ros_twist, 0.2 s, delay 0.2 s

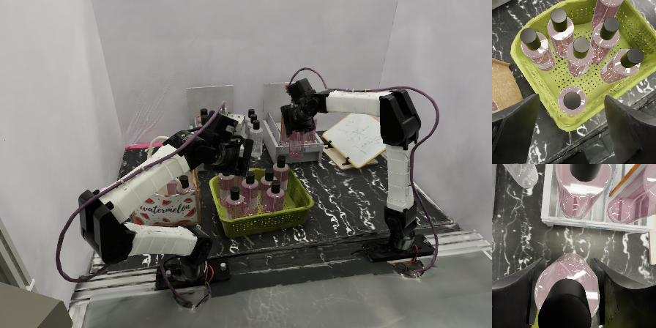R 440 -97 192, 78 3 -63, 9 -99 7, 51. L 160 167 242, 74 -42 -52, -48 -87 2, 71. Camera -653 264 776, 83 -14 -54, -16 -99 0

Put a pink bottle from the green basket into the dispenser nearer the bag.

right_twist: {linear: {x: 0.013, y: -0.014, z: -0.005}, angular: {x: 0.03, y: -0.02, z: -0.01}}
right_gripper: {position: 0.009}
left_twist: {linear: {x: 0.008, y: -0.003, z: -0.035}, angular: {x: 0.02, y: 0.02, z: 0.01}}
left_gripper: {position: 0.070}
